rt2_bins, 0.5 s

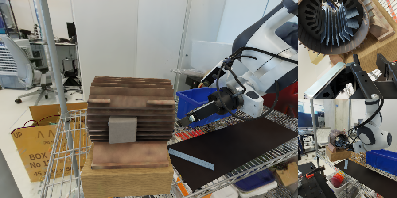R 588 213 128, -4 90 -42, 77 -24 -59, 36. Camera 267 423 365, 87 -27 -42, -26 -96 7

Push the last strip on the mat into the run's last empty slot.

0 105 97 96 102 75 97 152
